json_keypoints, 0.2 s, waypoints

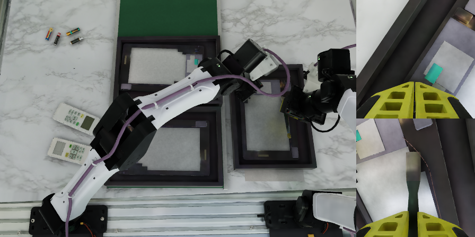R 262 -279 65, 17 24 -96, -32 -90 -29, 8. L 365 -196 35, 30 -50 -81, -86 -50 -1, 0. Camera -1 -2 856, 30 2 -95, -2 -100 -3
{"right": {"points": [242.1, -308.4, 179.4, 267.0, -266.5, 68.9, 257.9, -291.9, 60.8]}, "left": {"points": [328.7, -136.4, 132.5, 356.3, -200.9, 34.7, 373.6, -190.8, 35.0]}}

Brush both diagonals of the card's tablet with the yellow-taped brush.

{"right": {"points": [214.8, -290.0, 179.0, 235.0, -249.6, 67.4, 228.4, -267.6, 61.5]}, "left": {"points": [327.0, -135.6, 120.9, 353.5, -197.2, 20.9, 370.7, -187.2, 21.3]}}
